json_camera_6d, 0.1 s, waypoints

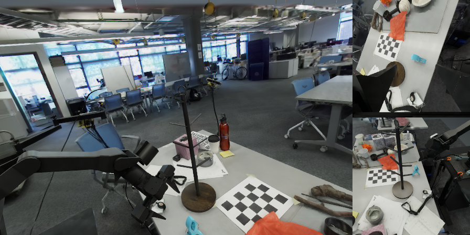R -21 288 529, 70 69 20, -51 67 -54, 86. Camera 631, -16 -93 -32
{"arm": {"position": [-0.021, 0.288, 0.529], "rotation": [0.503, -0.275, -0.819, -0.508, 0.673, -0.538], "gripper": 0.086}}

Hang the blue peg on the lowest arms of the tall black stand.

{"arm": {"position": [-0.002, 0.311, 0.543], "rotation": [0.394, -0.128, -0.910, -0.655, 0.655, -0.376], "gripper": 0.086}}
